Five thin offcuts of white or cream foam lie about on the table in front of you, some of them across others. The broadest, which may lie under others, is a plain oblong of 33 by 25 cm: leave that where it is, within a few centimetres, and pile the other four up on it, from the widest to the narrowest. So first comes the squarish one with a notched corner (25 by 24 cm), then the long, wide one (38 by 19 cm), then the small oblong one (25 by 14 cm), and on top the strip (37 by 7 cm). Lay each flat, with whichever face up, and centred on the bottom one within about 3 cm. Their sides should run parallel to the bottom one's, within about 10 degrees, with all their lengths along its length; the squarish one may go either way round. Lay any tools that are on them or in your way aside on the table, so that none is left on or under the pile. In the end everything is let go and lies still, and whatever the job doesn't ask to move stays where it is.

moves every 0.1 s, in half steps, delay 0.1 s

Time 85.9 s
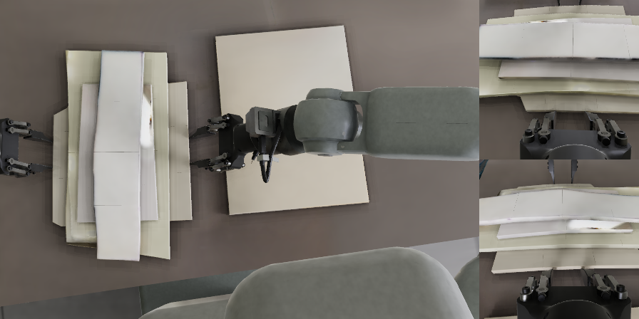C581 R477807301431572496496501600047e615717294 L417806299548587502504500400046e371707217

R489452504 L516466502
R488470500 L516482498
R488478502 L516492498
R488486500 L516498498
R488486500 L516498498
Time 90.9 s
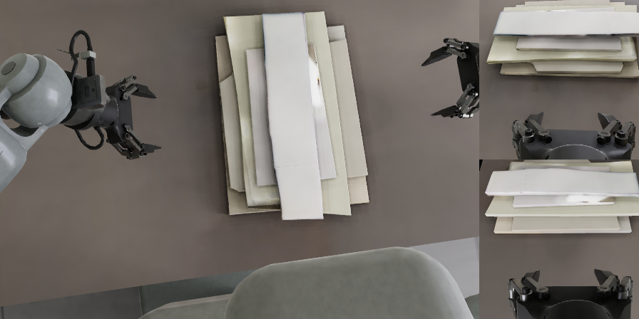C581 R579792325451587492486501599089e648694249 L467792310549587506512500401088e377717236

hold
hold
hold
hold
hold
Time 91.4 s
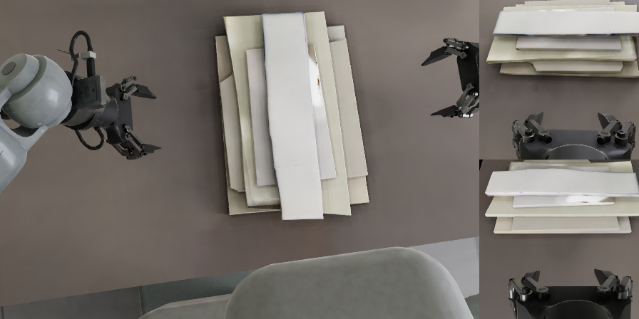C581 R579792325451587492486501599089e648694249 L467793310549587506512500401088e377717236

hold
hold
hold
hold
hold
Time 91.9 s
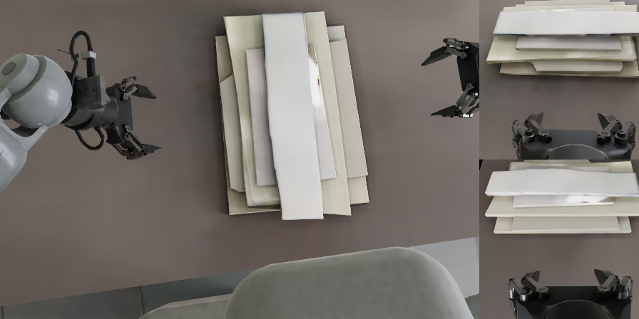C581 R579792325451587492486501599089e648694249 L467793310549587506512500401088e377717236

done
